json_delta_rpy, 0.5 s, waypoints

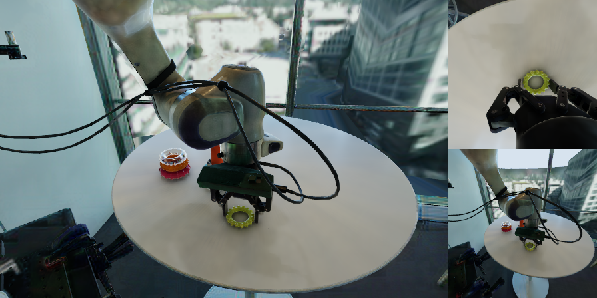R 517 -120 7, 0 0 -100, -55 83 0, 74. Camera 223 -436 420, 55 69 -47, 78 -63 -3

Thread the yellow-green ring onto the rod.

{"arm": {"position": {"x": -0.6, "y": 0.9, "z": 1.7}, "rotation": {"roll": 0.4, "pitch": -0.2, "yaw": -0.2}, "grip": 0.54}}
